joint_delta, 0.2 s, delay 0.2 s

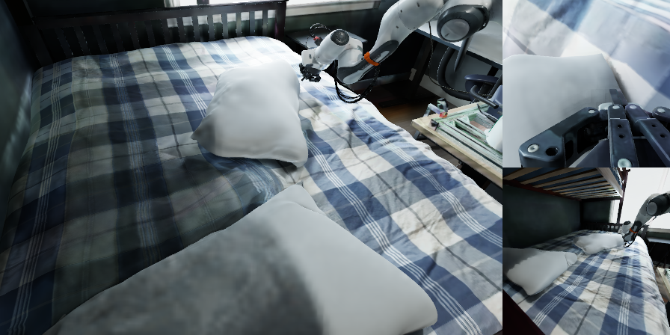R joints -46 65 -21 -74 -30 167 -54, 393 -756 114, -3 -65 -76, -52 66 -54, 0. Camera 1167 383 749, -30 -68 -67, -92 39 1

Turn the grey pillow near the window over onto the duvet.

R491576491628476468452518
